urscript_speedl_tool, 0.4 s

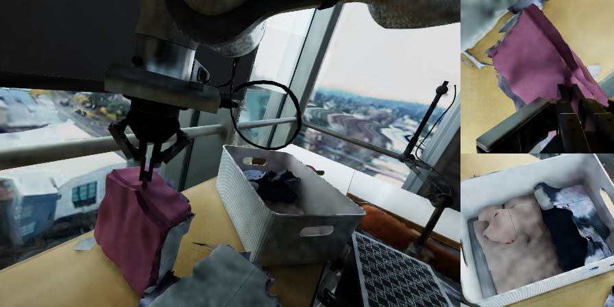R -102 208 359, -1 100 -4, -96 -2 -28, 9. Camera 408, 9 35 93, 97 -25 0

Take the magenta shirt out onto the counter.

speedl(in_tool([-0.132, -0.149, 0.169, 0.01, 0.00, 0.01]), a=5)
rq_move(254)
